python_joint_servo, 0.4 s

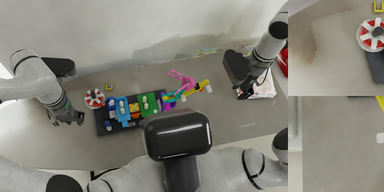R joints 42 45 -116 -101 98 91 -52, 282 -317 133, 0 -1 -100, 100 2 0, 37. L joints -64 -37 135 115 74 76 -224, 273 241 154, 9 -2 -100, -26 -97 -1, 27. Camera -61 85 870, 47 -9 -88, -20 -98 0
right.servo_j([0.728, 0.791, -2.019, -1.771, 1.707, 1.591, -0.903])
right.gripper.move(0.037)
left.servo_j([-1.113, -0.646, 2.351, 2.014, 1.295, 1.330, -3.906])
left.gripper.move(0.027)

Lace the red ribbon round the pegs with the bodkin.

right.gripper.move(0.035)
left.servo_j([-1.313, -0.766, 2.379, 2.057, 1.314, 1.365, -4.302])
left.gripper.move(0.026)
